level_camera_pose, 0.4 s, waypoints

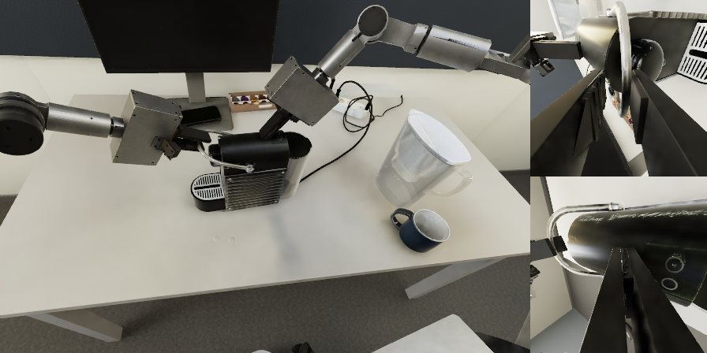R 45 397 460, -56 82 -14, 79 58 20, 0. L -103 403 419, 76 50 41, -50 86 -14, 20. Base. Head -20 52. Camera 639, 8 77 63, 99 -10 0
R511599365444582486579558520000 L474601355576550541450586486020 B500500500 E500500

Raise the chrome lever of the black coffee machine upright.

R511600365445582487580557520000 L485591358571558541443581485018
